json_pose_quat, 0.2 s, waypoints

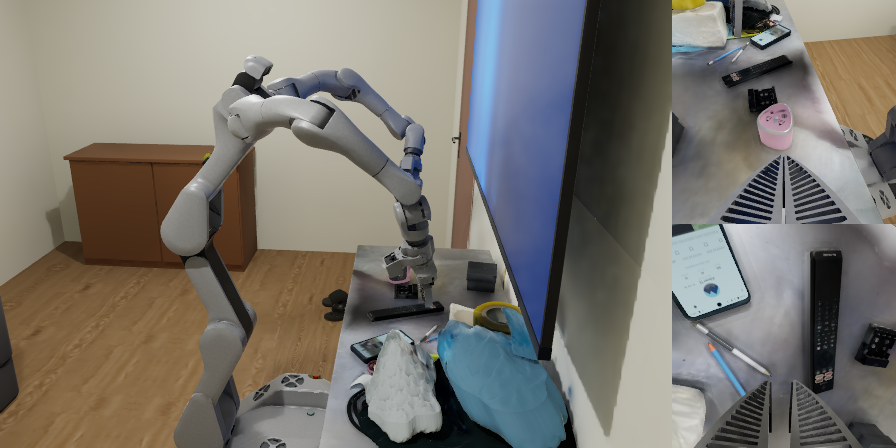R 548 -279 97, 18 38 -91, -30 90 32, 20. L 475 188 179, -11 -66 -74, -99 17 0, 0. Base. Camera 454 -1831 887, -10 93 -34, 99 11 0
{"right": {"position": [0.548, -0.279, 0.097], "rotation": [0.115, -0.131, 0.968, 0.179], "gripper": 0.020}, "left": {"position": [0.475, 0.188, 0.179], "rotation": [0.275, 0.603, -0.712, 0.231], "gripper": 0.000}, "base": [0.000, 0.000, 0.000]}

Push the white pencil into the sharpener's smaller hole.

{"right": {"position": [0.551, -0.290, 0.079], "rotation": [0.094, -0.245, 0.957, 0.125]}, "left": {"rotation": [0.276, 0.604, -0.712, 0.230], "gripper": 0.001}}
